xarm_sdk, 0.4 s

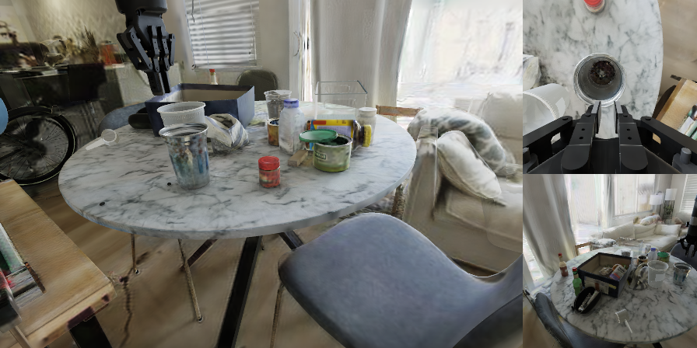R 363 -204 213, 0 0 -100, -89 -45 0, 16. Camera 100 -651 264, 68 58 -45, 62 -78 -6
arm.set_servo_cartesian([362.8, -204.0, 213.3, -179.9, -0.1, -63.4])
arm.set_gripper_position(164)

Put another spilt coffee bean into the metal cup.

arm.set_servo_cartesian([269.6, -160.3, 104.7, -179.9, -0.1, -63.4])
